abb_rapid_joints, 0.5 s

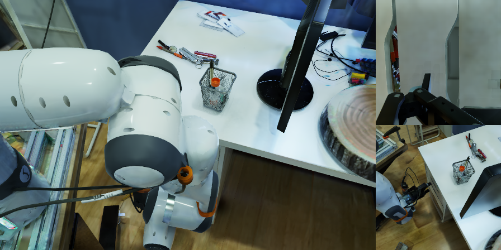R joints -6 82 4 -108 97 105 -97, 357 243 -143, 16 96 -21, 9 20 98, 88. Camera 362 -338 748, 5 63 -78, 100 -9 0
MoveAbsJ [-6.3,82.5,4.5,-108.2,97.0,105.3,-96.9], vmax, fine, tool0;
g_MoveTo 88.2;

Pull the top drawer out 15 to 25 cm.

MoveAbsJ [-7.7,80.4,3.9,-110.6,93.2,100.8,-98.3], vmax, fine, tool0;
g_MoveTo 88.1;
